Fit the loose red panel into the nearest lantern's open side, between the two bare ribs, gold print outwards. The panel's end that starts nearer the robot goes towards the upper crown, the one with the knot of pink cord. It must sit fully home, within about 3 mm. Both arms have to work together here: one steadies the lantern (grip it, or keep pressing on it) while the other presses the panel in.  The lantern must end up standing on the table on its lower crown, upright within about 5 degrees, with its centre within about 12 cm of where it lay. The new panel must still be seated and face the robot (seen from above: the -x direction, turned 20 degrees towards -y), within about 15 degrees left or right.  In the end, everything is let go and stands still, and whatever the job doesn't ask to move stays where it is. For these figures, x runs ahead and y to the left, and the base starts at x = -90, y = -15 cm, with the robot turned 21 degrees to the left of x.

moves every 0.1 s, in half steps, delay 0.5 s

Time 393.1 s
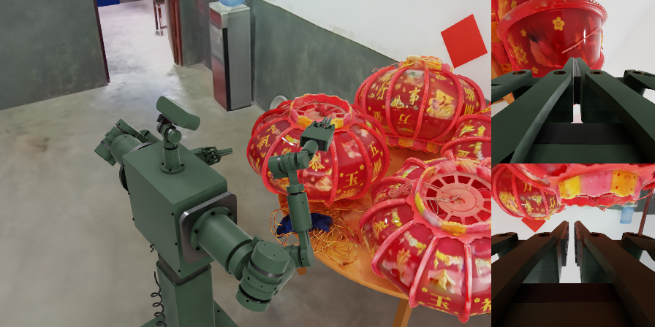C534 R582699618538512592408501538007e549755502 L489776688591463483462408496000e425769643 E500534

R511498476502506501500
R511498476
R513498477500504500500
R514498476500506500500
R511498480
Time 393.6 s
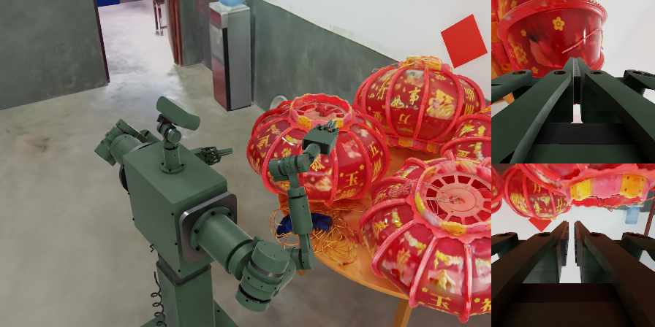C534 R585699612542512590409501542007e549756500 L489776688591463483462408496000e425769643 E500534

R511500480500504500500
R513500477500506500500
R511498476500506500500
R511498476
R513500477500504500500
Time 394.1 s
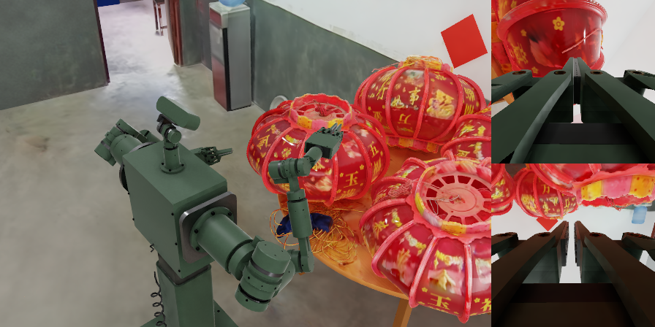C534 R589699605546512588411501546007e549758499 L489776688591463483462408496000e425769643 E500534

R514500476500506500500e487508500
R511498480e486508502
R509500482500504500500
R513500477501506498500
R511500476503504500500
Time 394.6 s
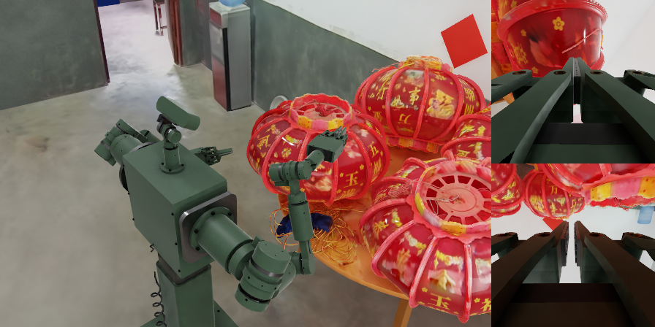C534 R592699599550512586413501550007e549759498 L489776688591463483462408496000e425769643 E500534

R511500476500504500500
R514500476500506500500
R514498476500506500500
R511500480
R511498480500504500500
